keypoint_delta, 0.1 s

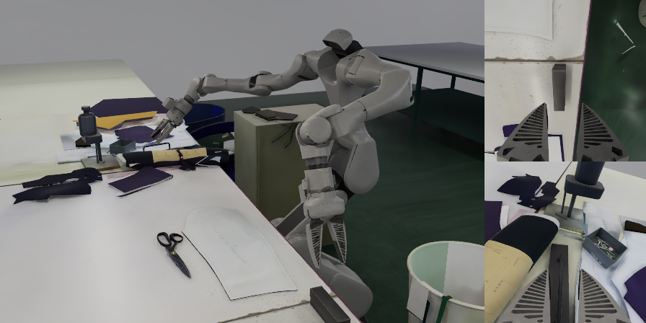R -429 738 2362, -65 73 -23, -50 -18 85, 53. L 225 677 1115, 13 92 -36, 94 0 34, 63. Camera 833, 0 34 94, 100 0 0

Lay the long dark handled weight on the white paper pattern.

R500504498497500504502502496 L500500500504500501496501498
